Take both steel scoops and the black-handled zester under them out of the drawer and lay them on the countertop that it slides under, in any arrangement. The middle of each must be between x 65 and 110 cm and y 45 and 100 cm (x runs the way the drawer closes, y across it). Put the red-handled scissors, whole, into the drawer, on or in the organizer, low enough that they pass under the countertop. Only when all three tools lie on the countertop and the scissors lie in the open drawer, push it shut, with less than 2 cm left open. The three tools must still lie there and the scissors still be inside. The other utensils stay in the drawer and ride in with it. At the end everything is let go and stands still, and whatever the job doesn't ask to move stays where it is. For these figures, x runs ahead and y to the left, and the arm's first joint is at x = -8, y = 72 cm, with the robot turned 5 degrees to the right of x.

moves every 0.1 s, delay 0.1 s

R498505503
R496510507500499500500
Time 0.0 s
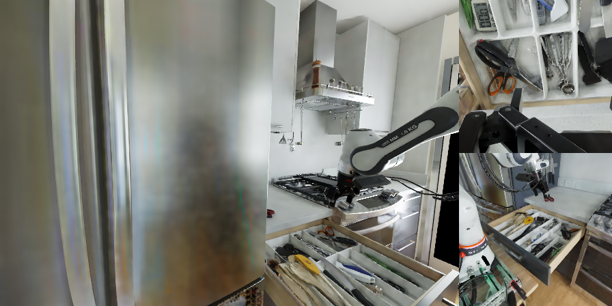C505 R625576434502597526403508476088e662468315

R492522515499497501493
R488531523499495501493
R488533526499495501495
R486536530499494501494
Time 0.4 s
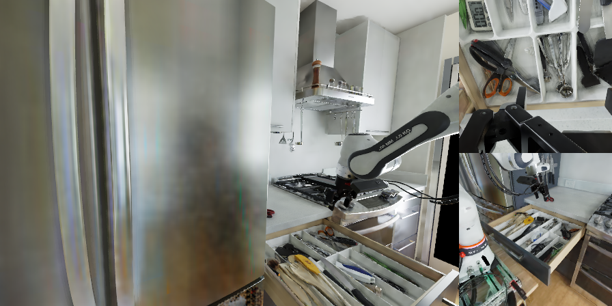C505 R624583436500597525404507474081e660468322

R486537534499493501494
R485538537499493501500
R489529532499494501500
R490530533499494501494
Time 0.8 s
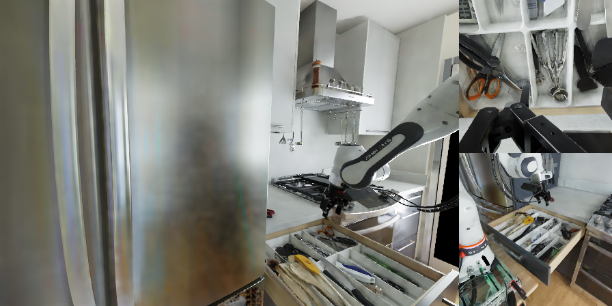C505 R619594443498597523405505469075e657468335

R490531534499494501494
R488534537500494501495
R490527531500495501500
R489530532500495501494
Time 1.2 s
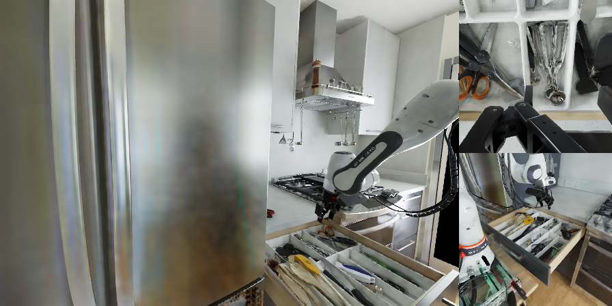C505 R617603449496598521407504464069e654471347

R489532534500494501494
R488535537500493501500
R491528531500495501500
R490530532500495501494
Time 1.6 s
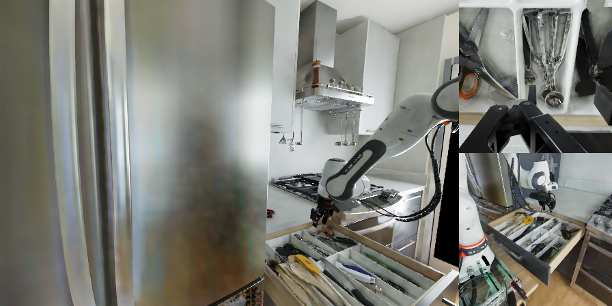C505 R614612455494598520409503460062e651476359

R490528531500495502494
R490527531500495502500
R490525529500495502500
R490520525500496502500
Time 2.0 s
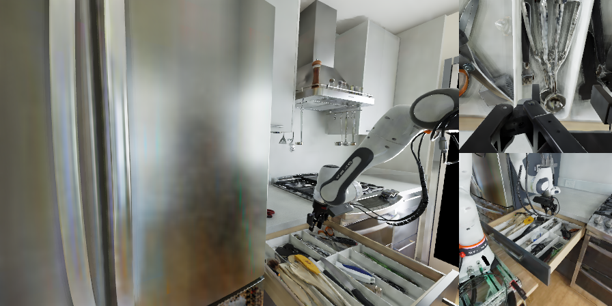C505 R612620461493598518410502456056e649481368

R490516522501497502500
R491512519501497502500
R492510517501498502500
R493508516501498502500
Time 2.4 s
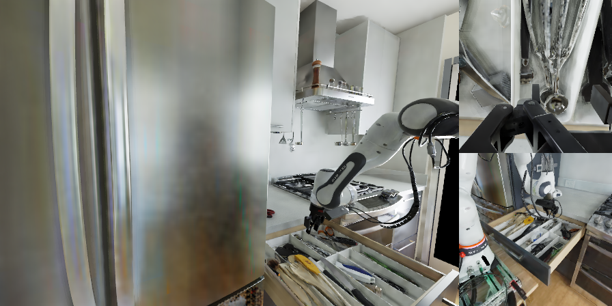C505 R610625464492598517411501454056e648485373

R493507515501498502500
R494507515501498502500
R494507515501498502500
R495506513
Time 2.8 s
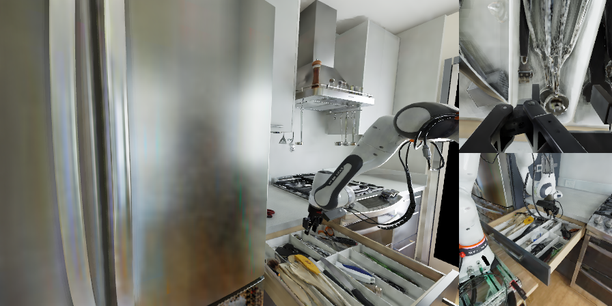C505 R609627466492598517412501453056e648487375

R495503512
R496501510
R496499509
R497499508
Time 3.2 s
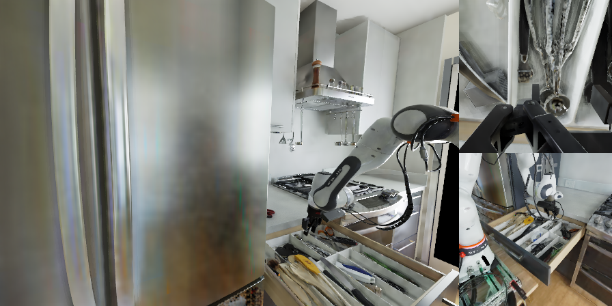C505 R609628467492598517412501453056e648488377

R497499508
R498499507
R498500505
R499500502
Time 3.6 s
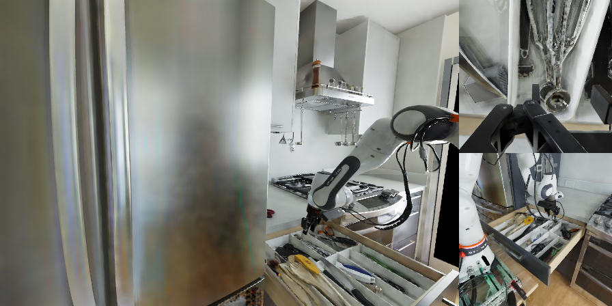C505 R608628469490598518412500452056e648488377

hold
hold
hold
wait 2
R499506501500499500469
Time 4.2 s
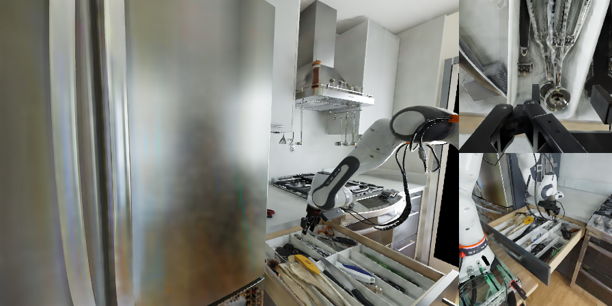C505 R608628469490598518412500452056e648489378

R498513503500498500469
R496527507500497500472
R494539511500496500483
R494537511500497500493
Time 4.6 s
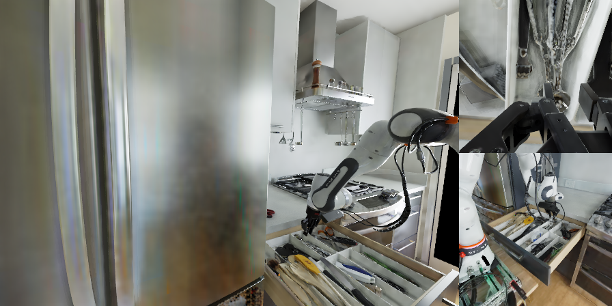C505 R607632469489598518413499450025e647492381

R494535511
R495532511
R496522509
R498514507
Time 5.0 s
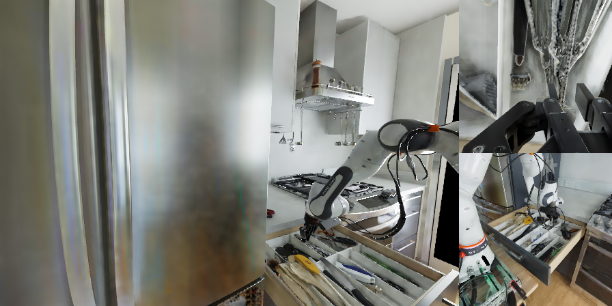C505 R606642471488598517414498450026e646498386

R499507505
R500502504
R500500503501498498474
R500499502501498498474
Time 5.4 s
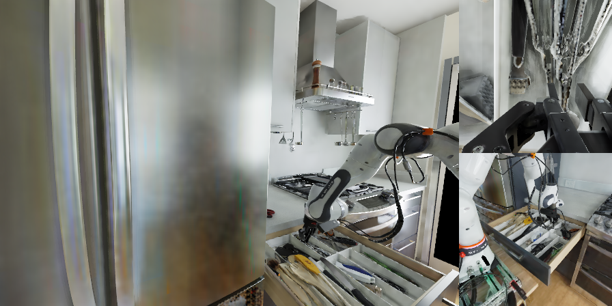C505 R606644472488598517414498450023e646500388

R501500501501498498477
R502501501500499498487
R502501500500500498489
R502501500500501499489
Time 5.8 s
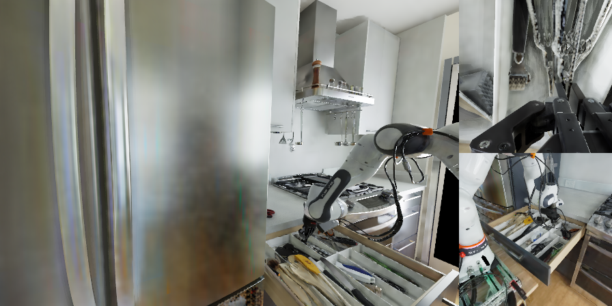C505 R605644472489598518415500447011e645500388

R502501500500501499489
R502501500
R502501500
R502501500
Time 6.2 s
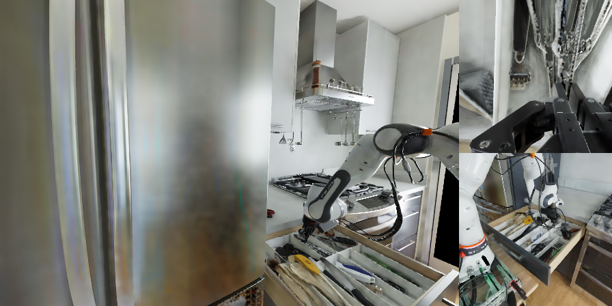C505 R605644473489598518415500448011e645500388

hold
R502496499
R501492499
R503479496
R504467492
R506459488
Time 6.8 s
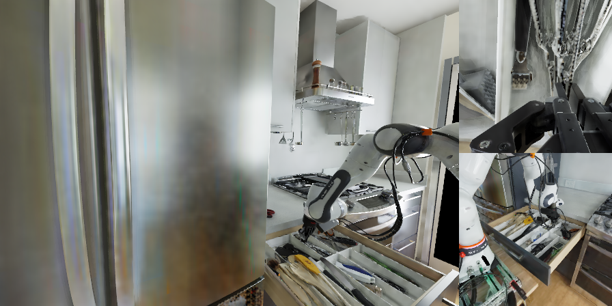C505 R606643473490598519414501448011e645499387

R507455481
R506463479
R504474479
R501483481
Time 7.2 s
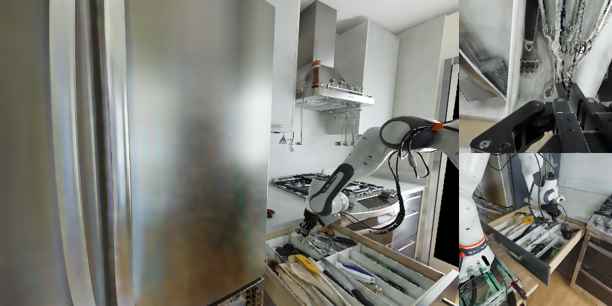C505 R608634473491598519414502449011e646495383

R500489484
R499490486
R498490487
R499490489
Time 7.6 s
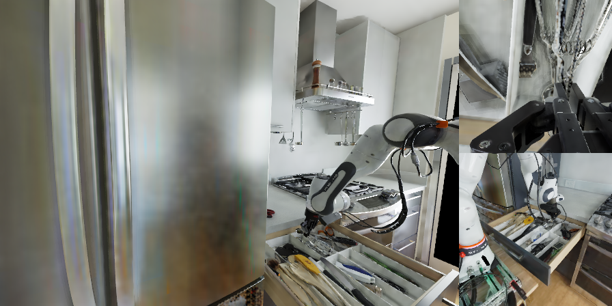C505 R608634471490598518414501448011e647493381

R500491492
R500494495
R500498498
hold
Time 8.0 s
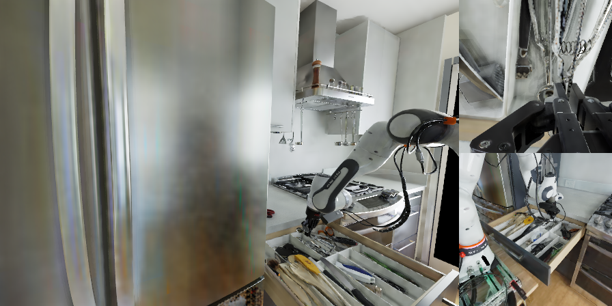C505 R608631468490598518414501449011e648491380

R499503501
R499503502
R499502503
R499502503
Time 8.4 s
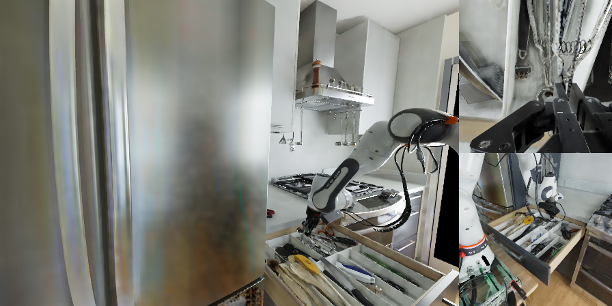C505 R608631468490598517414500448011e648490379

R499502503
R499502503
R499502503
R499502503
R499502503
R499502503
R499502503
R499501503
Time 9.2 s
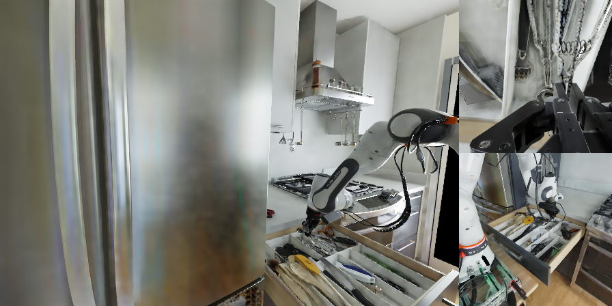C505 R608631468490598517414500448011e648490380

R499501503
R499500502
hold
hold
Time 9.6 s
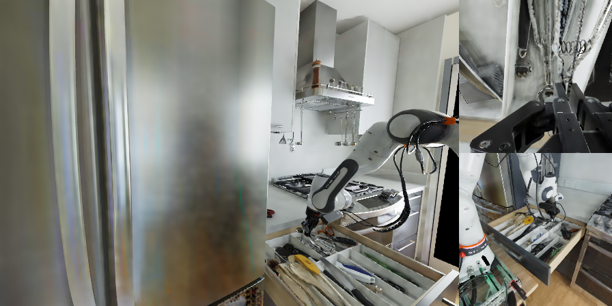C505 R607631469490598517414500448011e648491380

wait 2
R503498494
R505496489
R511491476
R517486464
R518482462
R521466461
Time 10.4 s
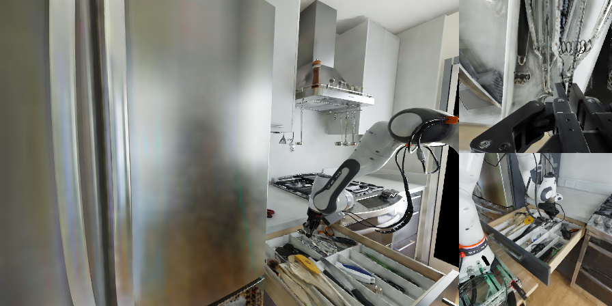C505 R610631464490598517415500448011e649488377

R523452462
R523435474
R523425483
R522426501499501499490
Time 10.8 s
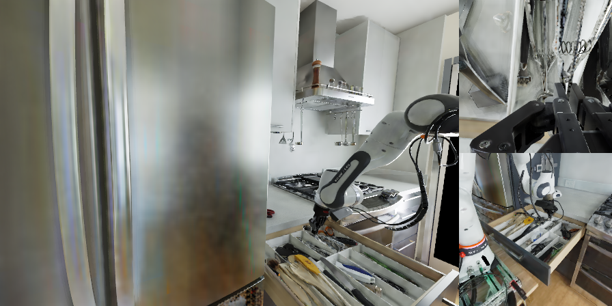C505 R614618460488598518414499448011e652481368

R519432517
R515453529499502499490
R510472538
R507488542498502500490
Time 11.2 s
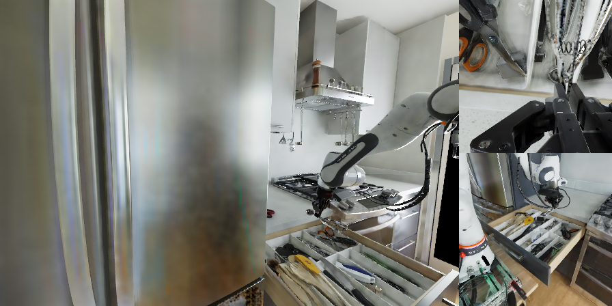C505 R618600468489598519414500450011e655476361

R506499546498502500490
R506505550498502499490
R506507553498502499490
R507507554498502498490
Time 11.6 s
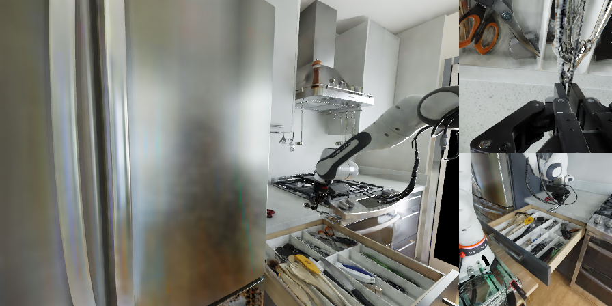C505 R619598480488597519412499452011e655480368

R507506555499502498490
R507505555499502497490
R507504555499502497490
R506504556499503497490
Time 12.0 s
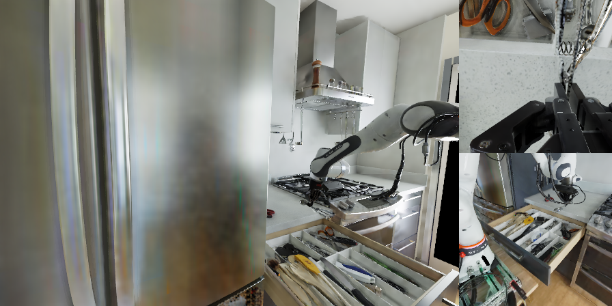C505 R620599495488598519412498453011e655488378

R506504556499503497490
R506504557499503497490
R505505557499503497490
R505505557499504497490
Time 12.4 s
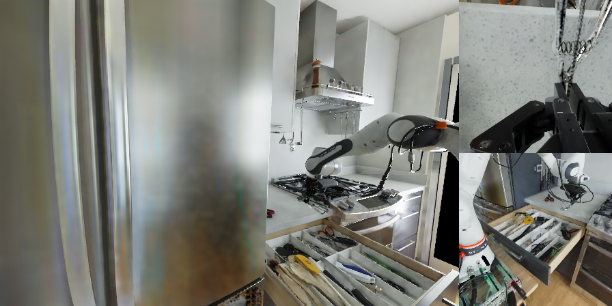C505 R621599509488598518411498454011e655497387

R504504544500503497490
R504508540500503497490
R505509536500503496490
R506510534500503496490
